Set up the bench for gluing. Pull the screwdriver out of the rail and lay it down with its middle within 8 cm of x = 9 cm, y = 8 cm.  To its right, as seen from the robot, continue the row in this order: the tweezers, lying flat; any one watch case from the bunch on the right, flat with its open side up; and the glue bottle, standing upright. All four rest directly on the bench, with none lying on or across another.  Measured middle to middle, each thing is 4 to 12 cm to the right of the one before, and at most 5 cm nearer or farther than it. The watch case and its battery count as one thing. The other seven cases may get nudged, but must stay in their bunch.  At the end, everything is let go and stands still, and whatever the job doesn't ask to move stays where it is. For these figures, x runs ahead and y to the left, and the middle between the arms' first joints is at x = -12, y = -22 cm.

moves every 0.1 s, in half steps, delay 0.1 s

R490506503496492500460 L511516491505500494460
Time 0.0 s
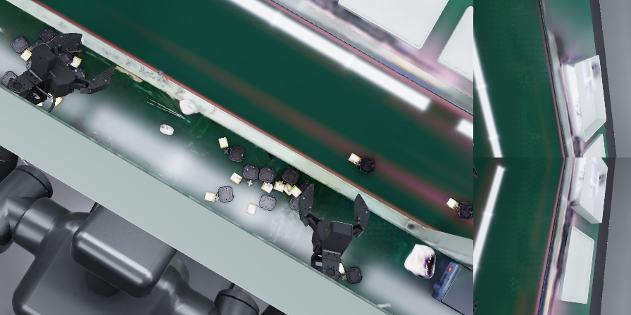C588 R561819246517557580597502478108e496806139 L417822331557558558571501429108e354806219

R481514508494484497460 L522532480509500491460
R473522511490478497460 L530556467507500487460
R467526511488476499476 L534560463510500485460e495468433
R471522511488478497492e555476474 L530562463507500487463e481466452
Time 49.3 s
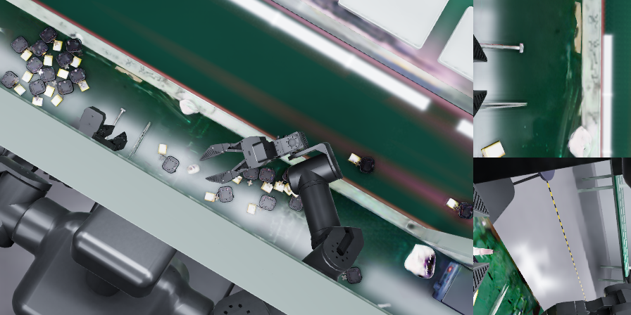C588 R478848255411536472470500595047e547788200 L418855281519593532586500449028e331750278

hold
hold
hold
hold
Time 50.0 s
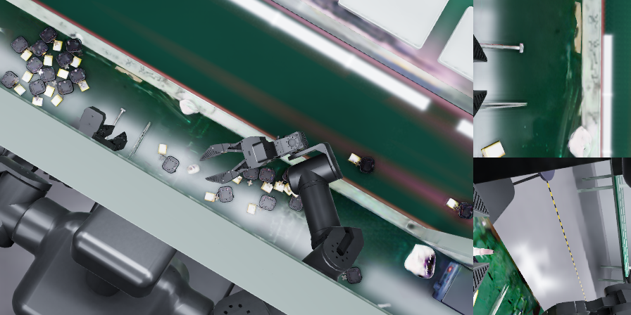C588 R478848255411536472470500595047e547788200 L418855281519593532586500449028e331750278

done
